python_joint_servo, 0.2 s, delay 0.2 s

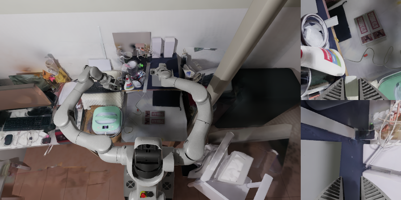R joints 64 -22 -124 -88 46 -46 9, 793 -73 459, 77 5 -64, 63 8 77, 28. L joints -36 74 76 -99 -14 7 -78, 573 262 448, 24 -34 -91, -91 25 -33, 24. Camera -183 -16 1597, 49 1 -87, 3 -100 0
right.servo_j([1.115, -0.376, -2.157, -1.537, 0.803, -0.801, 0.164])
right.gripper.move(0.028)
left.servo_j([-0.628, 1.286, 1.328, -1.730, -0.250, 0.122, -1.368])
left.gripper.move(0.024)

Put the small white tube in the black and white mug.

right.gripper.move(0.030)
left.servo_j([-1.044, 1.194, 1.692, -1.542, -0.264, -0.236, -1.368])
left.gripper.move(0.022)
